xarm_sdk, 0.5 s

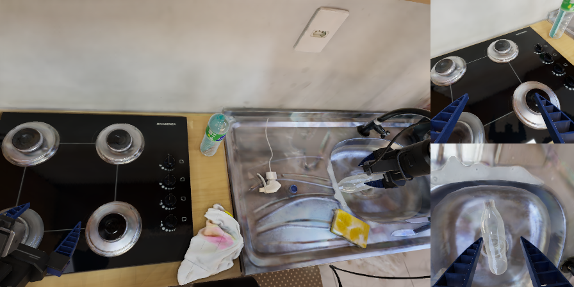R 351 -497 40, 12 2 -99, 99 4 12, 58. L 253 406 151, 76 -32 -56, -41 -91 -3, 102. Camera 153 198 711, 42 -23 -88, -11 -97 21
right.set_servo_cartesian([351.2, -497.1, 40.2, 173.1, -0.9, 92.5])
right.set_gripper_position(486)
left.set_servo_cartesian([253.1, 406.0, 151.1, -176.9, -55.7, -26.9])
left.set_gripper_position(850)

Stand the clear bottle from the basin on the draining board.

right.set_servo_cartesian([337.4, -520.3, 13.4, 177.8, 7.4, 96.3])
right.set_gripper_position(765)
